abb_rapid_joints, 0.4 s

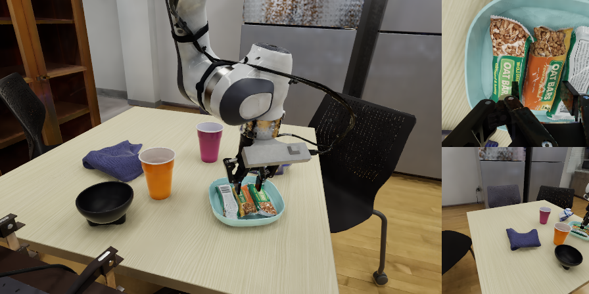R joints -31 43 6 -114 8 162 -70, 560 -238 52, 13 8 -99, -57 83 -1, 51. Camera -3 -340 435, 86 27 -43, 32 -95 4
MoveAbsJ [-31.2,43.0,6.5,-114.4,7.7,162.1,-70.0], vmax, fine, tool0;
g_MoveTo 51.2;

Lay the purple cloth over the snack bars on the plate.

MoveAbsJ [-20.5,28.2,2.6,-122.7,7.9,155.4,-51.7], vmax, fine, tool0;
g_MoveTo 50.9;
